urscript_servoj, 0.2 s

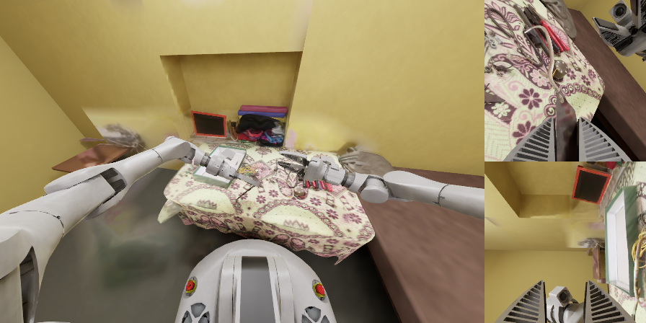R joints -3 -79 -79 -93 143 -35 40, 545 -133 236, 51 86 1, 2 0 -100, 48. L joints -4 45 62 -78 -64 51 -56, 491 -11 125, -10 -87 -48, -69 -29 66, 26. Base. Camera 46 26 617, 78 3 -62, 2 -100 -2
servoj([-0.0499, -1.3768, -1.3771, -1.6241, 2.4895, -0.6164, 0.7025]) # right
rq_move(153) # right
servoj([-0.0701, 0.7893, 1.0781, -1.3674, -1.1150, 0.8893, -0.9798]) # left
rq_move(199) # left
set_base([0.000, 0.000, 0.0000])

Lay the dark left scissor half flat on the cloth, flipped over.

servoj([-0.0506, -1.3768, -1.3765, -1.6239, 2.4895, -0.6185, 0.7016]) # right
rq_move(149) # right
servoj([-0.1102, 0.7965, 1.1178, -1.4279, -1.0262, 0.8641, -0.9808]) # left
rq_move(210) # left
set_base([0.000, 0.000, 0.0001])
